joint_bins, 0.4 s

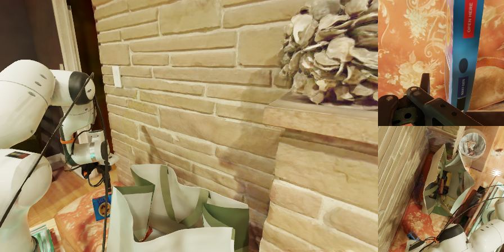R joints 51 52 1 -105 -13 158 79, 367 485 255, 3 -2 -100, 25 97 -1, 85. Camera 90 -470 923, 65 68 -32, 72 -69 0

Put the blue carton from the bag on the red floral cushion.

done
